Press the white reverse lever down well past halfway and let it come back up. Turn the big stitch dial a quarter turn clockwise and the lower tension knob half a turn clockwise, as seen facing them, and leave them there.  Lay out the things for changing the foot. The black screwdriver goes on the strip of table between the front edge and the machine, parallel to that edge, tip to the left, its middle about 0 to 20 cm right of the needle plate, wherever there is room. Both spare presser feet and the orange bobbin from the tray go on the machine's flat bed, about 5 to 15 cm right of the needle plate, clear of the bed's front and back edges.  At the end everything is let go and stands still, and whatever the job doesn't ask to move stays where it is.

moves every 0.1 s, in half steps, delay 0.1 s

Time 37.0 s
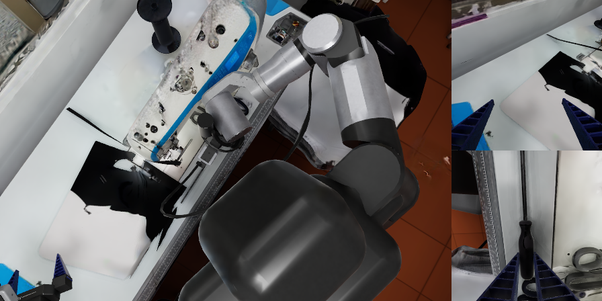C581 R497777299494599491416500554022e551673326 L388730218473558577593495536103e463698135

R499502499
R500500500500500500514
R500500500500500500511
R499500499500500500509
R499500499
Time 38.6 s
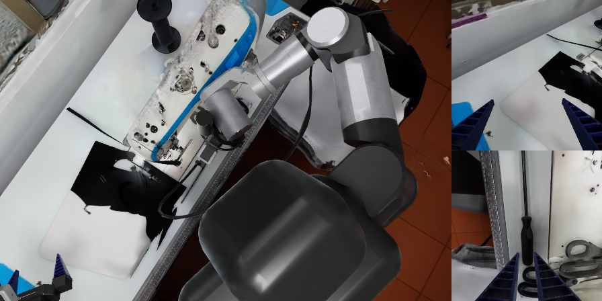C581 R497770299494599491416500554024e553669327 L388730218473558577593495536103e463698135

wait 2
R515498513499510496500e513498502
R559492544498542486500e541494506
R616480578497580470500e579484510
R665462590495606459500e605474505
R691440583494620452500e619462497
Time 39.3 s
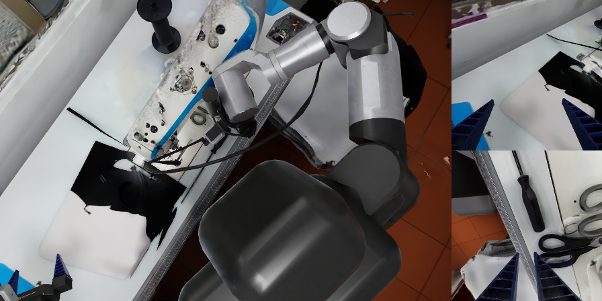C581 R514767310506599488446513583024e563666328 L388730218473558577593495536103e463698135

R700418560494624449500e622450486
R682400535495616450500e612442477
R654396515496598457500e593440472
R609410504497574467500e568446474
R564442499498544480500e538466482
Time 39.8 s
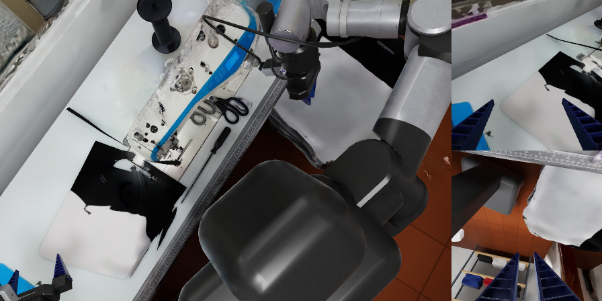C581 R560743320525591466548519586024e590654324 L388730218473558577593495536103e463698135

R524478500499516493500e515486492
R504496499
hold
hold
hold
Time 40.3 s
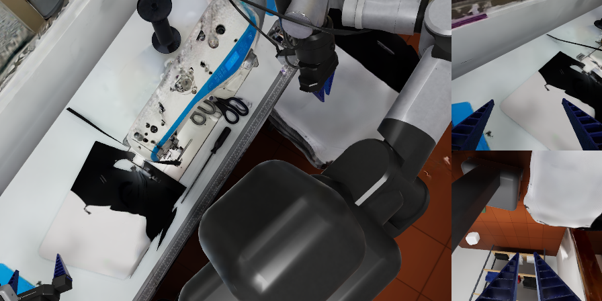C581 R565738320526589462560516579024e594650322 L388730218473558577593495536103e463698135

hold
R494508508503506500500e500502500
R478528536514520504500e494510503
R458554573528538504500e490522507
R446572608538556506500e481534509
R445584636543568509500e477542510
R455586659549578510500e475548509
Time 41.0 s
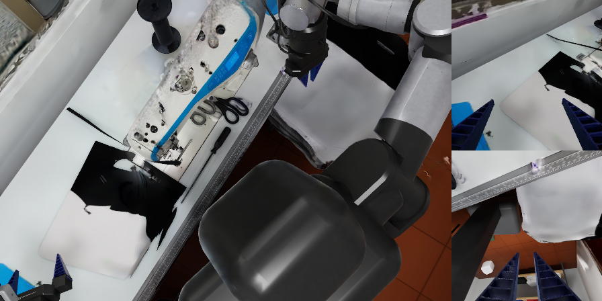C581 R555750337512596477582504557024e591656323 L388730218473558577593495536103e463698135

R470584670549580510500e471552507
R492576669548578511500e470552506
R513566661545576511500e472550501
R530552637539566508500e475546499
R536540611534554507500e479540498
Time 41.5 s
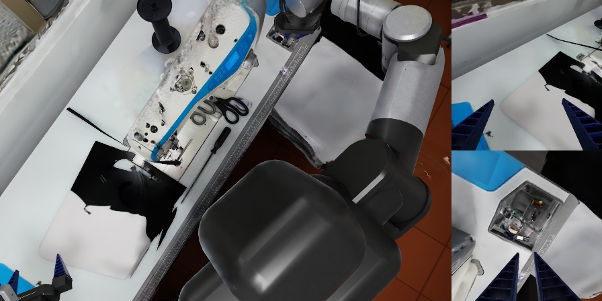C581 R551770380500599517600502491024e584668325 L388730218473558577593495536103e463698135

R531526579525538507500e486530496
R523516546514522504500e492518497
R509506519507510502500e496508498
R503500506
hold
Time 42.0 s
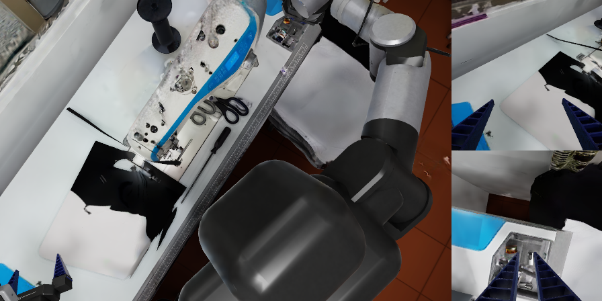C581 R556775394502595532594509467024e581674324 L388730218473558577593495536103e463698135

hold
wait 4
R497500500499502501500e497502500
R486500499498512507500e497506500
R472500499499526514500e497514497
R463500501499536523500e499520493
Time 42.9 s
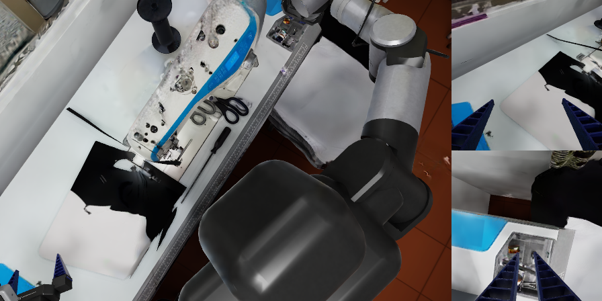C581 R554774394501595532591513461024e581675324 L388730218473558577593495536103e463698135

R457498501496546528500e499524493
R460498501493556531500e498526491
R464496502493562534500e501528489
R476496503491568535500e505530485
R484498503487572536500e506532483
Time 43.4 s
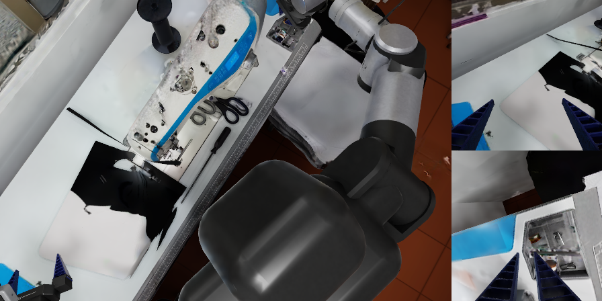C581 R545773395490595531556531423024e581681322 L388730218473558577593495536103e463698135

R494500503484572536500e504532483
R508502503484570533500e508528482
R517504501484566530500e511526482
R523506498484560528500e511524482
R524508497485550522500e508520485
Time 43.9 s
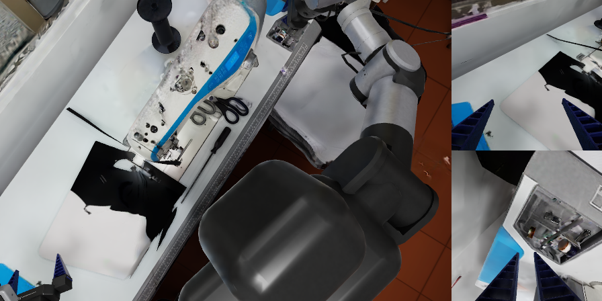C581 R545773396480594528490526404024e583688317 L388730218473558577593495536103e463698135

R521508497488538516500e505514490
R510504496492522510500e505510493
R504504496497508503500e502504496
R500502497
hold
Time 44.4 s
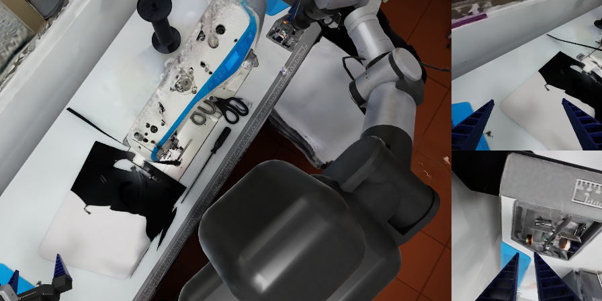C581 R549774396477594527465518408024e584690315 L388730218473558577593495536103e463698135

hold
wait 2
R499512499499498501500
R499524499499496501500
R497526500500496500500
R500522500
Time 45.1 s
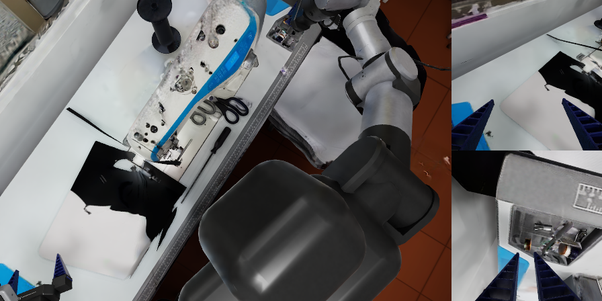C581 R549777396477594526467517407024e582691316 L388730218473558577593495536103e463698135

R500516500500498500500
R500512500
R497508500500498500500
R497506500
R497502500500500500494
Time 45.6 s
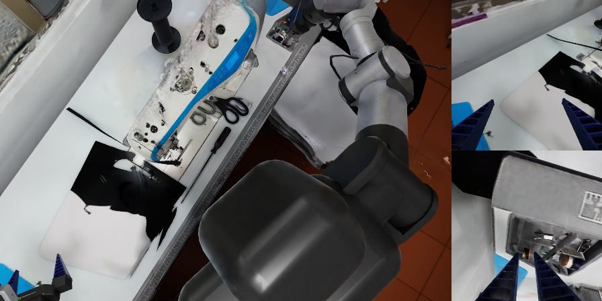C581 R549781396476594525469518406024e578691317 L388730218473558577593495536103e463698135

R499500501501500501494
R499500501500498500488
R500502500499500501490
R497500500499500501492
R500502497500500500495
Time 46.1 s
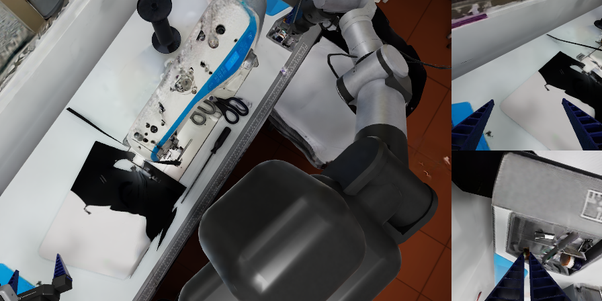C581 R549781396476594525469517406009e577691317 L388730218473558577593495536103e463698135

R501500499500500500495
R501500499500500500495
R503500500500500500495
R503494500500500500504
R500488500
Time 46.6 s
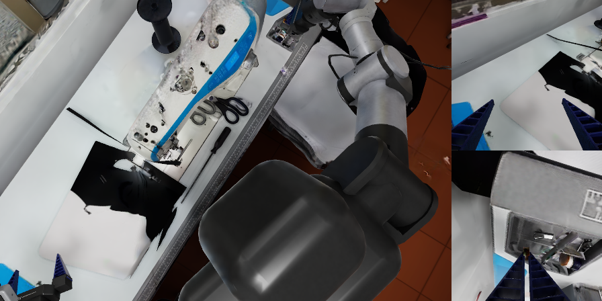C581 R549781396476594525469517406008e578691317 L388730218473558577593495536103e463698135

R499476501
R499470501
R500468503
R500470503
R500474503
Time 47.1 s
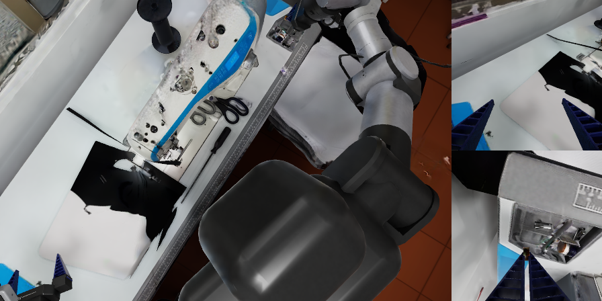C581 R549775396476594525469517406008e582690316 L388730218473558577593495536103e463698135

R499486501
R497494500
R500498500
hold
hold
